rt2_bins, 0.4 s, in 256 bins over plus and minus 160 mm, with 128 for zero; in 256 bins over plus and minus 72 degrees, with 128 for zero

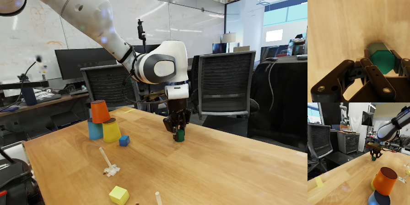R 692 -94 24, 0 0 -100, 100 2 0, 38. Camera 289 -464 331, 60 75 -29, 76 -64 -10

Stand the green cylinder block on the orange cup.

0 101 170 194 128 128 129 254
